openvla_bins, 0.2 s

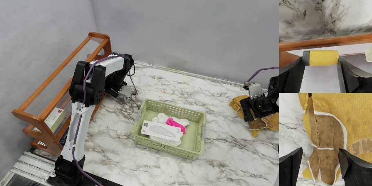R 538 109 854, 1 24 97, 95 -30 6, 65. L -183 -29 965, -39 50 77, -43 64 -64, 54. Camera 753, 0 -66 -75

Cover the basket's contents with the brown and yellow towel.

128 128 128 128 128 129 189 145 128 113 123 134 120 40
